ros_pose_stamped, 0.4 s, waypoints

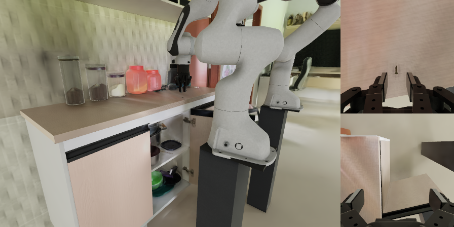R 329 -377 684, 2 1 -100, -100 0 -2, 85. L 459 36 422, 1 0 -100, -20 -98 0, 26. Camera -226 955 603, 63 -73 -29, -76 -65 0
right_pose: {position: {x: 0.3287, y: -0.3766, z: 0.6836}, orientation: {x: -0.708, y: 0.706, z: -0.003, w: 0.008}}
right_gripper: {position: 0.0849}
left_pose: {position: {x: 0.4590, y: 0.0358, z: 0.4219}, orientation: {x: -0.995, y: 0.103, z: -0.003, w: 0.001}}
left_gripper: {position: 0.0263}

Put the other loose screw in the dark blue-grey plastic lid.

left_pose: {position: {x: 0.4617, y: 0.0359, z: 0.4214}, orientation: {x: -0.995, y: 0.104, z: 0.003, w: 0.004}}
left_gripper: {position: 0.0262}
